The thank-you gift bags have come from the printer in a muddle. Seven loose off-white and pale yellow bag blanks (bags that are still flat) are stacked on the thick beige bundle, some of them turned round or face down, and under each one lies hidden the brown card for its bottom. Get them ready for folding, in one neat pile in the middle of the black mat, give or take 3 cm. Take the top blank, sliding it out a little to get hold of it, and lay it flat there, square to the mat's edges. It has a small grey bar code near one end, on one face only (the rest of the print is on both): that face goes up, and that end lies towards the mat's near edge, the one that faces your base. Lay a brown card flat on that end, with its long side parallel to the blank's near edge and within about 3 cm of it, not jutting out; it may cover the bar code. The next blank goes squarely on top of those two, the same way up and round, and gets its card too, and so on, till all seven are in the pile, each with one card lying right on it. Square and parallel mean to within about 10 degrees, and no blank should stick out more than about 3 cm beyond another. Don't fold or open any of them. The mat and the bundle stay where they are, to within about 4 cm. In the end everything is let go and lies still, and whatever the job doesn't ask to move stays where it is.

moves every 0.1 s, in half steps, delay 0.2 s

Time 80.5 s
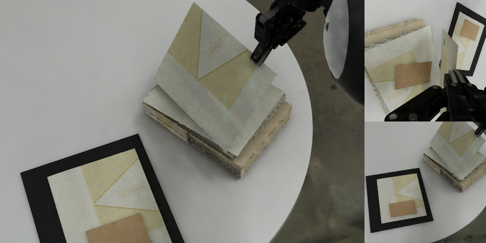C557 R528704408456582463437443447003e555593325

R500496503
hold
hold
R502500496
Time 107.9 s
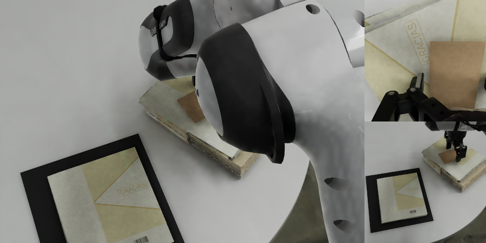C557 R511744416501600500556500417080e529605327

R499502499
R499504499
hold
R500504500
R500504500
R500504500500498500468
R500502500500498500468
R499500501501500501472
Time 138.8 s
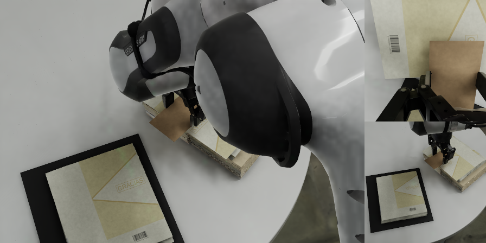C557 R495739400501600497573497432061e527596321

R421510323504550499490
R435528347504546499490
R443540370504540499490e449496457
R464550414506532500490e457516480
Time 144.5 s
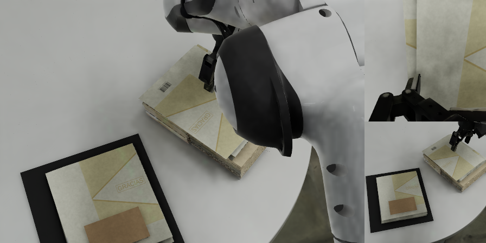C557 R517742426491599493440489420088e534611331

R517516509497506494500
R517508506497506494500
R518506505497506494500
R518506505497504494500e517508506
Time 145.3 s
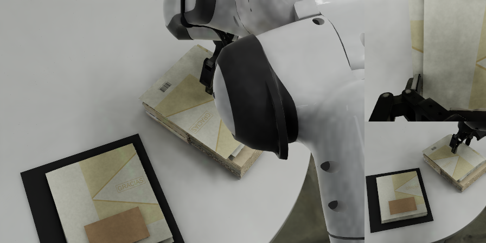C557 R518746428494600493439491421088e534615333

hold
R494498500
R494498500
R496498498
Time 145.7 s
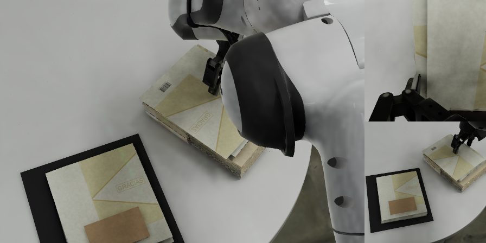C557 R519746428494600492438490422088e536616334

hold
hold
hold
R500500494
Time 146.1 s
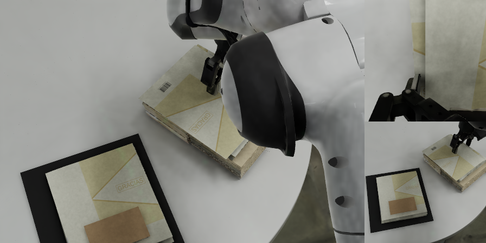C557 R519746428494599492438490422088e536616334

R499500493
R496500490
R495500488
R492500486
R492500483
R492500480
R491500478
R491498478
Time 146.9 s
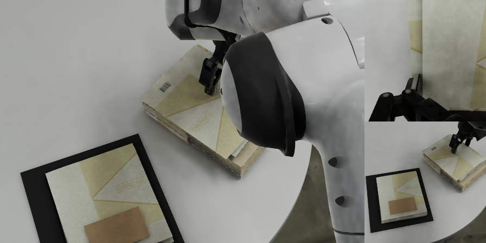C557 R518746428493599492438489422088e536616334

R491496478
R491494478
R491492476
R488492473
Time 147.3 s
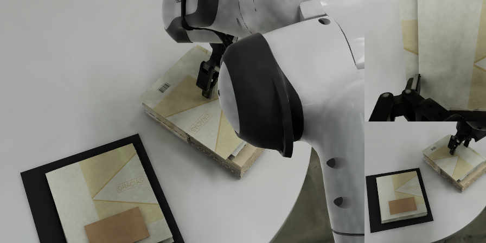C557 R516747426493599491438489422088e535616333

R488490470
R487490468
R487490468
R490488468
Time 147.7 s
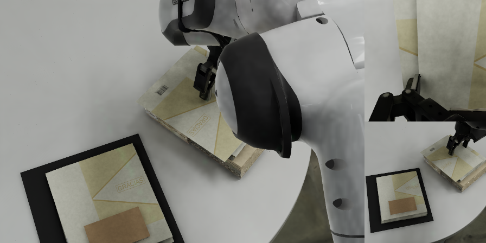C557 R515747425494599491438489422088e534615333

R493484471
R491476470
R491470470
R482446465
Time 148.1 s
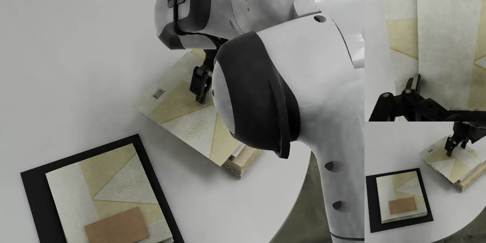C557 R513747423494599491438489422088e533613332

R475424458
R452374449512506492489
R436332442518510487489
R426332432525508477479
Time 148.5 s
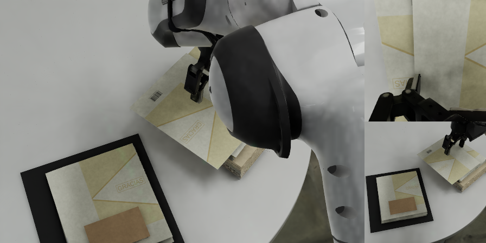C557 R510741421494599491438489422086e532608329

R425350422529506470488
R437436414541492459476
R448516412552482450487
R468576410560478442478
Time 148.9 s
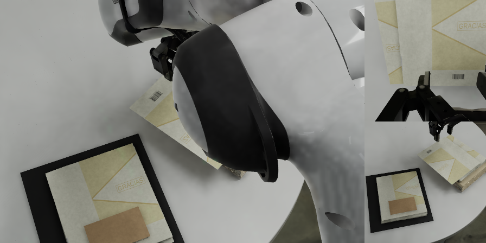C557 R497719416506600503436507423064e522594317

R479602413566478439489
R493596419573488443485
R501560450562494461494
R503546459574500462495e349662321
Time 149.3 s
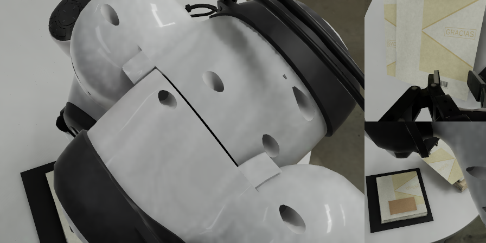C557 R489728402534588532452546425041e501595299

R508528473572502469500e386666330
R512522475570504473500
R512508489552502482500
R511492506534500490500
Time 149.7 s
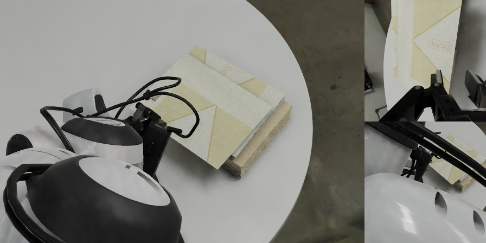C557 R488738392551565557464576445036e479615277

R509480519519500496500
R509474524508504500500
R508474520503504503500
R505478514
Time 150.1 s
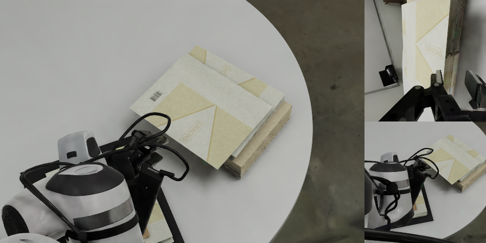C557 R489741389554550568471586459036e473629263

R504488504
R502498496
R500502492
R499502490
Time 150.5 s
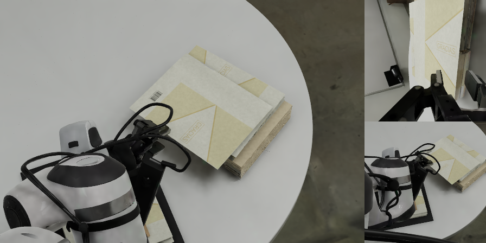C557 R490738393555549568470587462036e473629264

R500502492
R500502492
R503504492
R505504493
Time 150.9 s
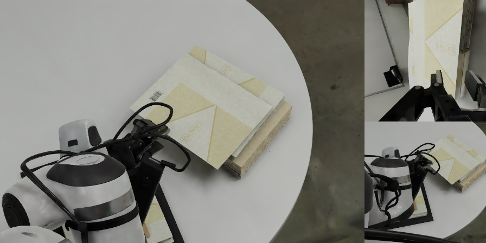C557 R489738393554549568469587461036e473629264

R506504495
R504502499
hold
hold
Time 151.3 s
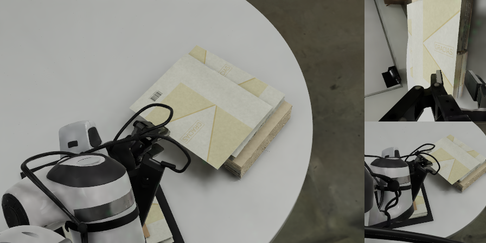C557 R490738392555550567469586460036e473628264

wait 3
R504508507
R512516513501498501500
R519524523
R524528532
R525528536
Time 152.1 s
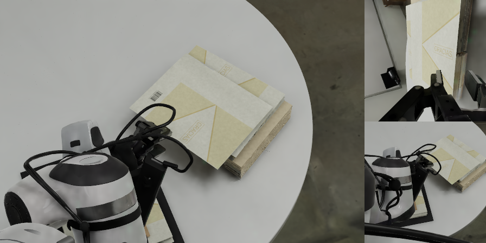C557 R491739392554551566468586460036e473628265

R524530541504496496500
R515528540504496496500
R508526539504494496500
R503522535506494497500
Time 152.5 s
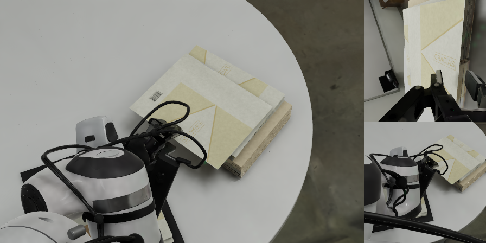C557 R496742395555552565467585459036e474630269

R500520530506494497500
R496514525506494497500
R495512521506496497500
R494508520506496497500
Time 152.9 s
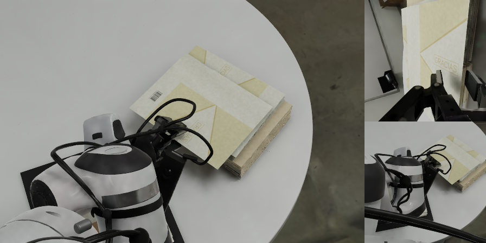C557 R498744397554552565467585459036e474633271

R492508518506496497500
R494504517507496496464
R492500515507496496464
R495484513512496492468
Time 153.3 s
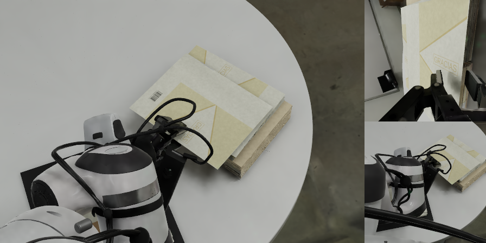C557 R497744398554552566467585459034e474633271

R495468513515498489478
R501442516519498485486
R502426517523498484488
R508410517522498485489
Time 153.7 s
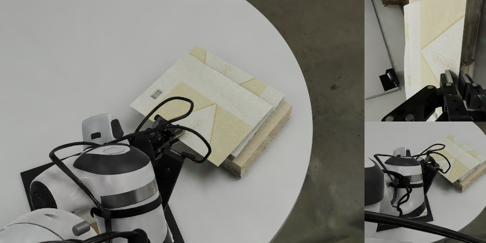C557 R497743399555550567469586460012e474634270

R511398515520498487490
R520396519518518487492
R526398522516538485494
R516428515509532489500
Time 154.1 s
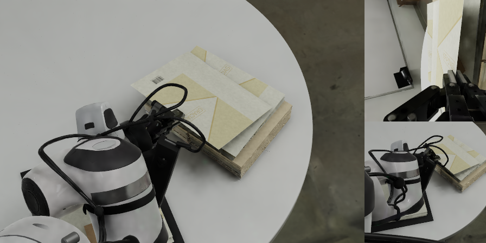C557 R498731402558541570474591468005e473633267

R501456513504520496500e507470531
R497478508501510499500e506478521
R499490501
R496494498
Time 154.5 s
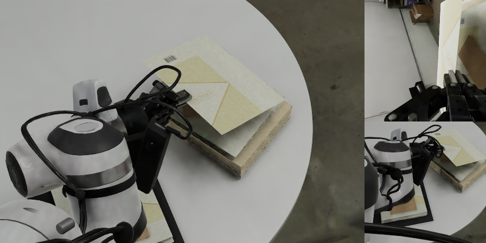C557 R501721404569535564474594476004e474630268

R494494497
R493494498
R496492501
R499494501
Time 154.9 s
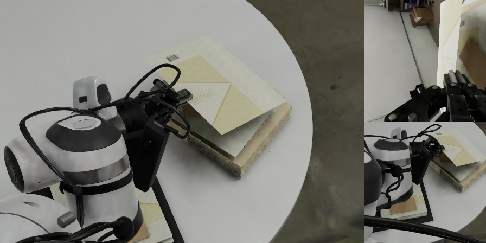C557 R501721404570535562474594476004e474629269

hold
hold
hold
hold
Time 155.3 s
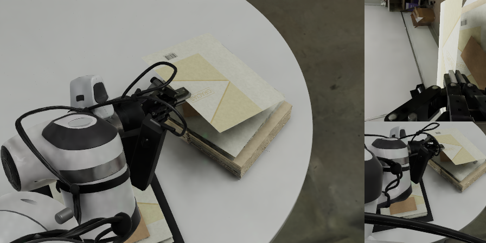C557 R500720404570534562475594476004e474628270

hold
hold
hold
hold
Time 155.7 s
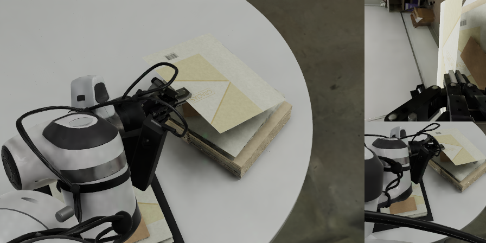C557 R500720404570534562475594477004e474628270

hold
R492484518490502512496
R483468535481506526496
R465436565460512554496
R450410590440518580496
R437394597430522601496
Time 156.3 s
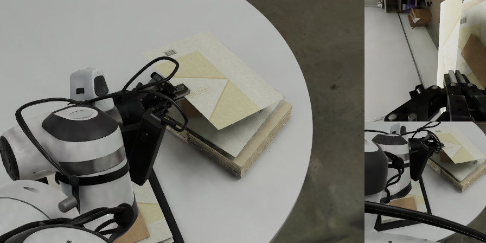C557 R499718406570539560470592475004e477623274

R428380596426526612496
R425398561438528607496
R420430522450530596496
R410478482460546583496
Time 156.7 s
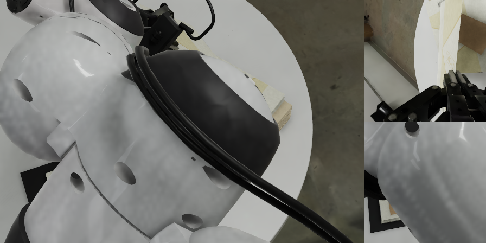C557 R494704421548581532430558459004e495599297

R401518458463562572496
R400536451465582562496
R407536452464600555496
R417530454461612547496
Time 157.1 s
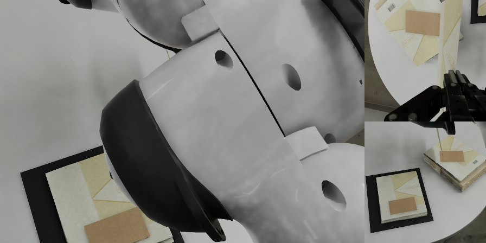C557 R484691421510599506404512476004e513589307

R422528457457616539496
R428534455451616532496e512520527
R431540449445614529496e510516523
R433548439440614526496
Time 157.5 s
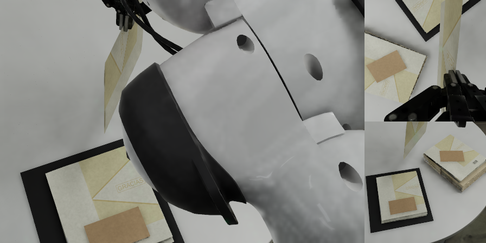C557 R473691414483598490406488532004e516589310

R438554430434614523496
R448566417432612514496
R457572409428612507496
R474574404427612494496
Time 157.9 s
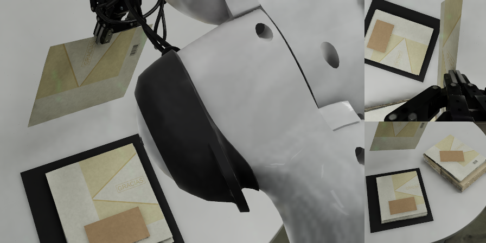C557 R464692407461589478441494581004e518590312

R490570403427612486496
R508570394425620474496
R524572388421628464496
R539580383421630459496
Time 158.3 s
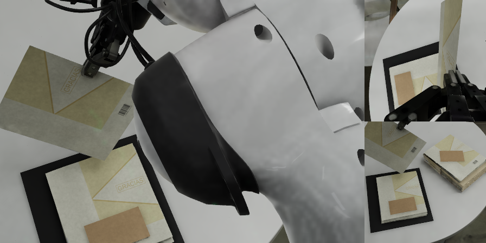C557 R460700395449581472493529596004e518589311

R549584382421630456496
R548584399434612461496
R544582415448594467496e493484474
R535578446468564478496e492498491
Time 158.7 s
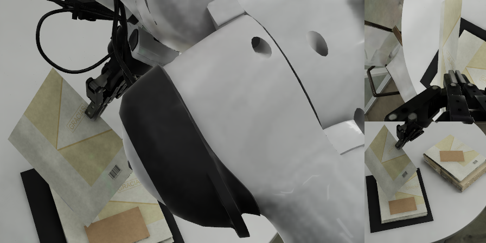C557 R462708379448580470553558562004e516585306

R525574468483540488496
R518566484493524493496
R516562494497516497496
R516556499499512496496
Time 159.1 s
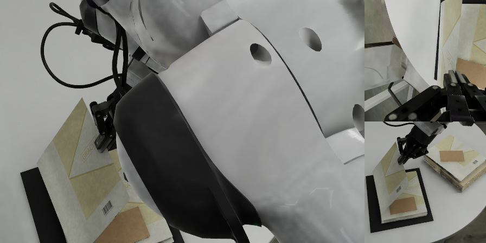C557 R465716371448580471573560534004e516584304

R514550501500510497496
R514546503502510496496
R513542502502510496496
R513542502502510496496
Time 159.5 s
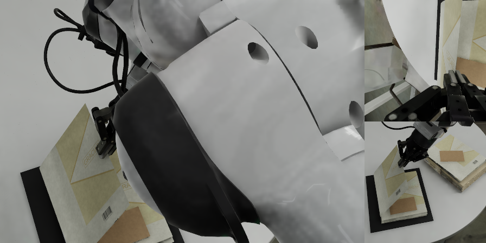C557 R466718370447580471574560531004e515584304

R513542502502510496496
R513538499500506497496
R509528498
R504514499
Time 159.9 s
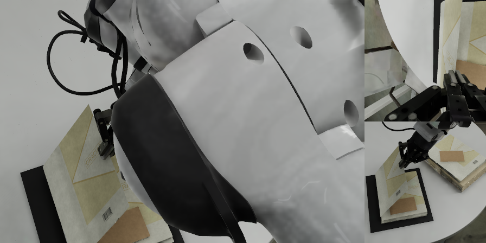C557 R466721371447580473575559529004e515585305

hold
R497494503
R497492503
R496492501
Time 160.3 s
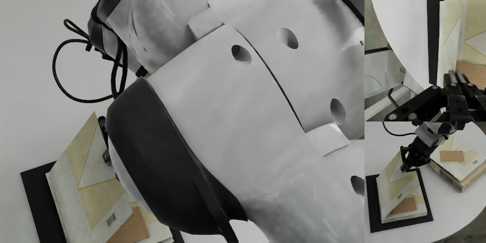C557 R468724370448581473576559528004e514587306

R497492503
R499492501
R500494503
R501494501
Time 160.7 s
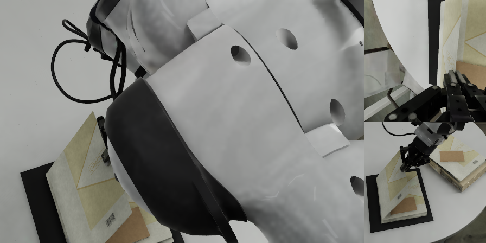C557 R467724370448581473576559529004e514587306

R503496500
hold
hold
hold
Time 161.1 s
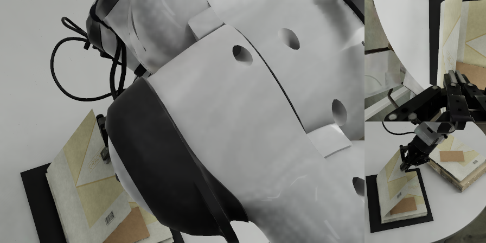C557 R467723371447581473575559529004e514587306

R502500496
R502500496
R502500496
R502500496
R502502496
R502504496
R502508496
R503514497
R504520499
R515532505
R529546511
R542568519500500500517
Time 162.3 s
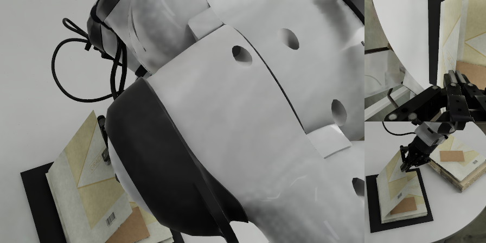C557 R468724370448581473576559529004e514587306

R550586525501502501517
R549602526500502500521
R539610527501500501512
R520606525
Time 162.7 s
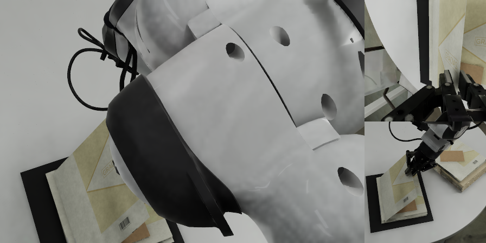C557 R474731371448581473576558529019e513590309

R505600523
R495586521
R492576521
R498552524
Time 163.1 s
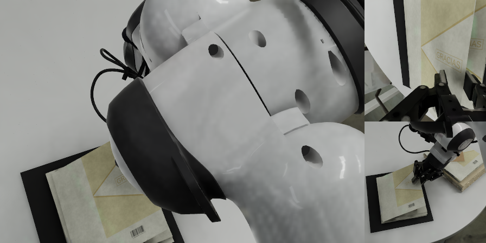C557 R480744372448581473576558529027e512598314

R506534527
R519504532
R527482535
R523448531503502497500
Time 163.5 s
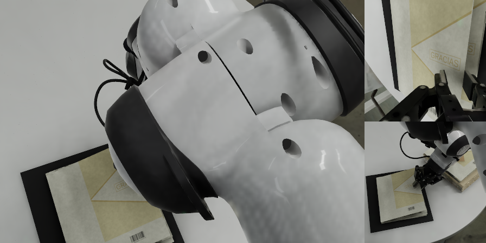C557 R481749372449581472576558529027e511603317

R515414519503500492500
R507422510509490486518
R503442497513484482518
R509472498526464481521
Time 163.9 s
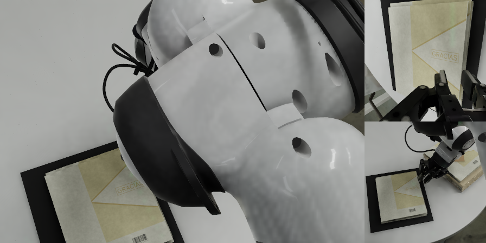C557 R484744378450583476577556531029e513600316

R515496502535448482511
R525506512545422483509e492486483
R532506522549404485505e496490490
R534502534550384489508
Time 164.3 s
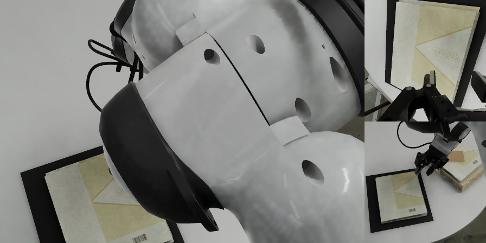C557 R484738380460589479573545552052e511595311

R531498539550372492500
R529498544548358493506
R526500549546350493500
R525500551538346494500
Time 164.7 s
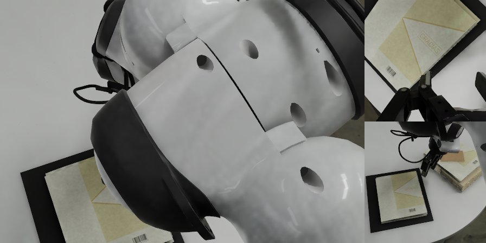C557 R490738384477596485531522593061e510594310

R523502552533344494500
R523502555527348497500
R522502556521354499500
R522502556517360501506
